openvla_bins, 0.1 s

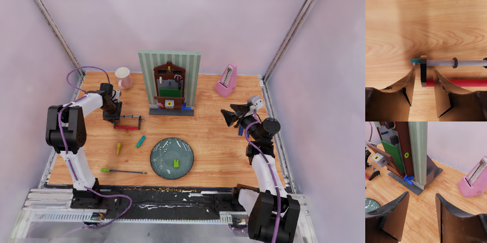R 190 -55 803, -58 -73 36, 81 -50 31, 44. L -358 -6 1031, -1 25 97, 100 5 -1, 31. Camera 917, 2 -50 -86

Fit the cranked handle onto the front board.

128 128 128 128 128 128 135 128 128 128 128 128 128 93
